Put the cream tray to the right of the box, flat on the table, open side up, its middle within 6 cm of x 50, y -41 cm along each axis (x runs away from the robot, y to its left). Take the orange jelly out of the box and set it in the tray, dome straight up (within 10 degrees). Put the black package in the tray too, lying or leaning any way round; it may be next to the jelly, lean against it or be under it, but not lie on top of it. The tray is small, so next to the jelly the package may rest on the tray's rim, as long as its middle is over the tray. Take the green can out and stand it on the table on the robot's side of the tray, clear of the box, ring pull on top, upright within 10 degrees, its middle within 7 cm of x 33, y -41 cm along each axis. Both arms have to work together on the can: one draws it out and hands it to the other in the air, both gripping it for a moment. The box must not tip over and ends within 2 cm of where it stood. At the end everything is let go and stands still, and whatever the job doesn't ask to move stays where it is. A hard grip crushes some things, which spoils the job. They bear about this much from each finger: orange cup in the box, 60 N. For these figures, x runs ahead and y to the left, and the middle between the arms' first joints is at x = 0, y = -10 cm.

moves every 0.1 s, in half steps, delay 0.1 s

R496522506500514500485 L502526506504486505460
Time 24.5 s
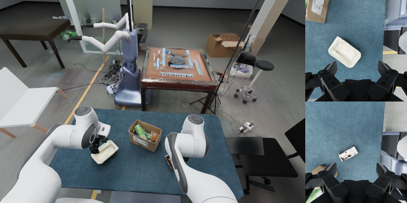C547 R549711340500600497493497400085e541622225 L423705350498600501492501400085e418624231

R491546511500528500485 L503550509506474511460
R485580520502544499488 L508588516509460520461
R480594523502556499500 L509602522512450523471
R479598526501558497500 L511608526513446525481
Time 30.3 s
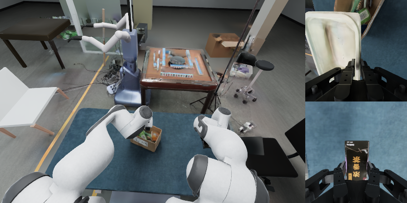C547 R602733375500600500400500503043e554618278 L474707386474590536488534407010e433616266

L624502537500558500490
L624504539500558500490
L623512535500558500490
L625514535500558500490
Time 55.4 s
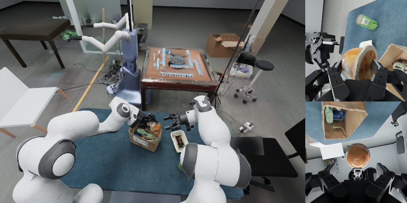C547 R522704389406534494499480402085e552623294 L507709388579559486439578485061e410622300

L503496501
L503496501
L503496501
L503496501
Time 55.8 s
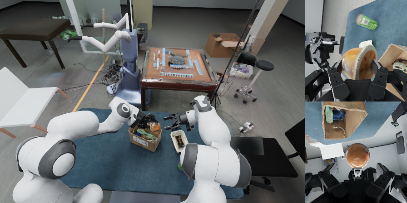C547 R522704389406534494499481402085e552623293 L507709389580559486440578485061e410622300

hold
hold
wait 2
R473506496
R447514492499502504500
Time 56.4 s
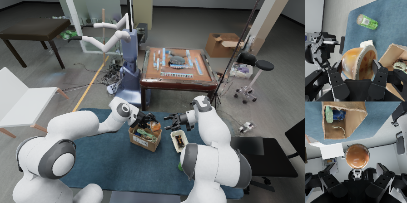C547 R521704389406534494499481402085e552623293 L507709389580559486440578485061e410622300

R430522492
R434524497
R451516499
R458512499
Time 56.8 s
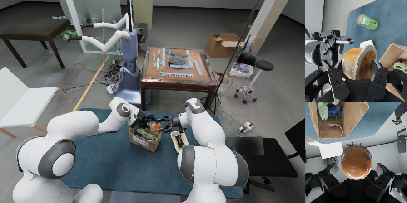C547 R507708388406533495499480402085e549623292 L507709389580559486440579485061e410622300

R479508499
R494502500
R504498501
hold
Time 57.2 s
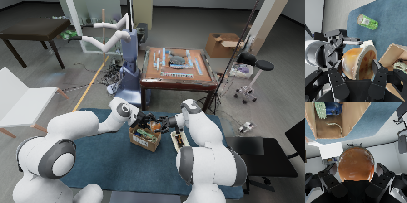C547 R505709388406533495498481402085e548622292 L507709389580559486440579485061e410622300

hold
hold
hold
R500500500500500500460
R500500500500500500460
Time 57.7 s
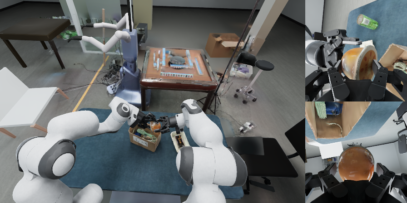C547 R505709387406533495498481402082e548622292 L507709389580559486440579485061e410622300

R498500501500500500460
R500500500500500500460
R498500501500500500460
R497500499500500500460
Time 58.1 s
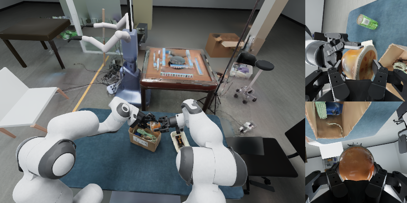C547 R505709388406533495498481402065e548622292 L507709389580559486440579485060e410622300

R497500499500500500460
R497500499500500500460
hold
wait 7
L500500500502500499518
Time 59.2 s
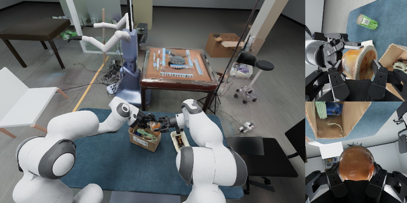C547 R505709388406533495498481402065e548622292 L507709389580559486440579485060e410622300

L500500500502500499518
L502500499500500500518
L500502500501500502510
R503498503 L498502501
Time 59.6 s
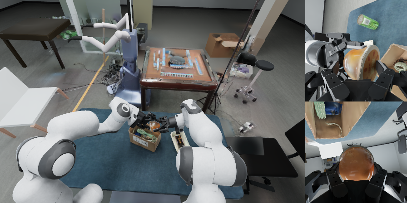C547 R504710387406533495499481402065e548622292 L508708389580558487440579486078e410622300

R503498503 L496504499
L497502499
L497502499
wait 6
L478486503
L458470507
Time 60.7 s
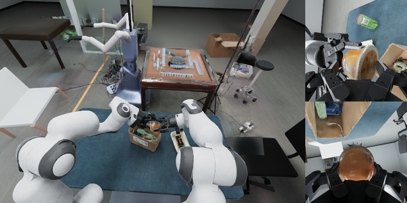C547 R505709388406533495498481402065e548622292 L506708389579559487439578486078e411622298

L441454511
L442450511
R522514503502500487490 L456462506
R544528505501500472490 L466470505
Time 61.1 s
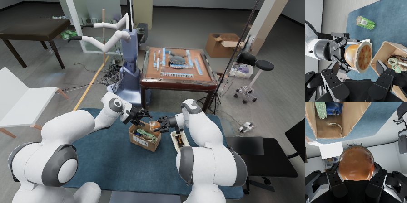C547 R505710388406534495498481402065e548622292 L495700391579559487439578486078e414619293

R571542506502498455490 L488486502
R583548504502498449490 L498494501
R591558508502500442490 L506498498
R590560506502500442490 L504498501
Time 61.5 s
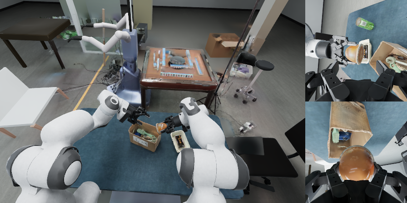C547 R520719390422562496492484402065e548621290 L492698391579559486439578486078e416618290

R593560507501500441490 Le494500502
R595558507501498441490
R597558506503498440490
R595558507503500440490
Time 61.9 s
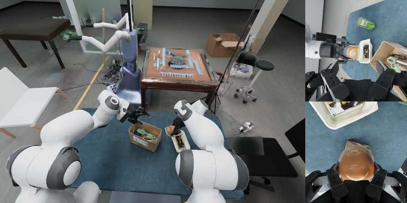C547 R543733392460591498487492401064e547621290 L492698391580559487440578486078e416618290

R593564507502500442490
R593568507502500442490
R567574505501500460490
R537576503501500477490
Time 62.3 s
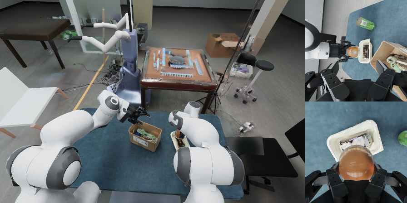C547 R561747394496600499484499401064e546623294 L492698391580559487439578486078e416618290

R513562500499498492490
R508548504
R500520500
hold
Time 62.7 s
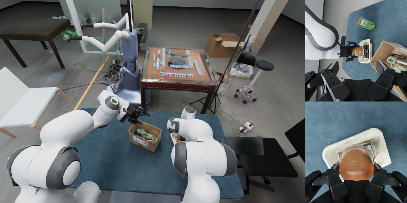C547 R562758394500600499484499401064e546626300 L492698391580559487440578486078e416618290

R499496498
R501496497
hold
hold
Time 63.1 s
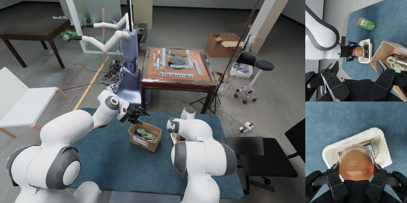C547 R562757394500600499485499401064e546626300 L492698391580559487440578486078e416618290

hold
hold
hold
hold
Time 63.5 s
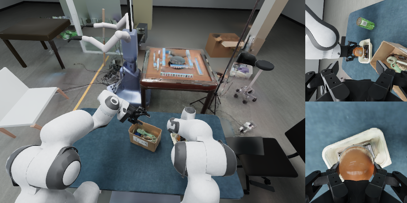C547 R562757394500600499485499401064e545627300 L492698391580559487440578486078e416618290

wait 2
R498520501
R497540499502500499490
R499550503
R499544503
R499528504
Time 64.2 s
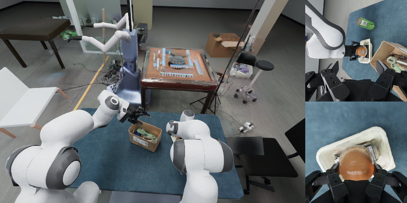C547 R562765393500600500485500401064e545629304 L492698391580559487440578486078e416618290

R499524504
R499516504
R499508504
R501500504
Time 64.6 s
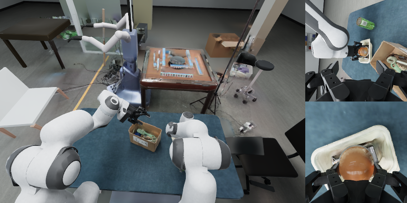C547 R562768394500600500485500401064e545630306 L492698391580559487440578486078e416618290

hold
hold
hold
hold
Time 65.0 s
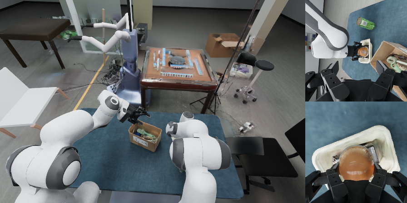C547 R562768394500600500485500401064e545630306 L492698391580559487440578486078e416618290

R501500502501500502521
R501500502500500500521
R501500502500500500521
R498500501500500500515
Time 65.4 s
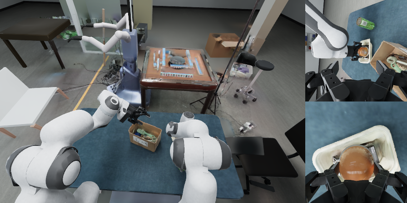C547 R562768394500600500485500401078e546630305 L492698391580559487440578486078e416618290

R500474500500500500507
R499446498
R499414498
R501404496
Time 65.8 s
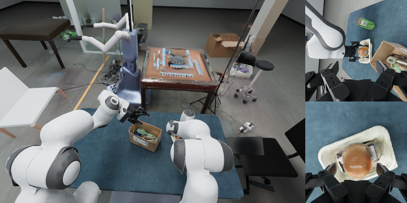C547 R562758395499600501485501401085e546627301 L492698391580559487440578486078e416618290

R501412496
R501418496
R499434496
R501448497
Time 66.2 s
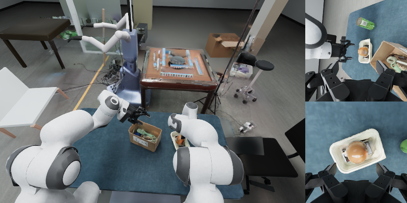C547 R561741394499600501485501401085e546622292 L492698391580559487440578486078e416618290

R501478497
R501496497
R499504498
hold
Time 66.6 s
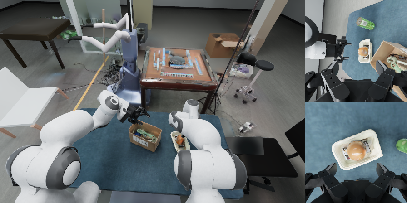C547 R562738394499600500485500401085e546621289 L492698391580559487440578486078e416618290

hold
hold
hold
hold
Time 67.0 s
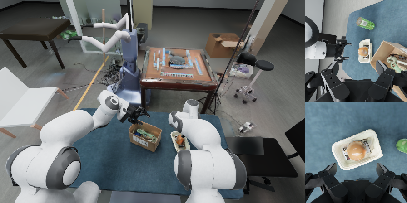C547 R562738394500600500485500401085e546621289 L492698391580559487440578486078e416618290

hold
hold
hold
hold
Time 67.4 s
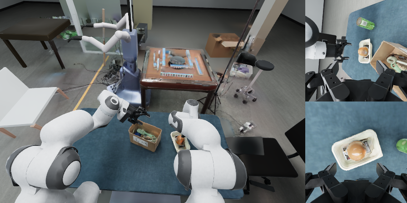C547 R562738394500600500485500401085e546621289 L492698391580559487440578486078e416618290

hold
hold
hold
hold
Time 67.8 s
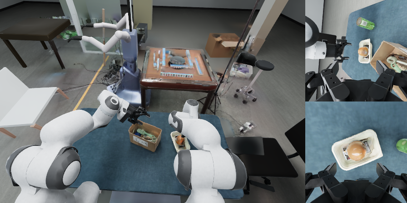C547 R562738394500600500485500401085e546621289 L492698391580559487440578486078e416618290

done
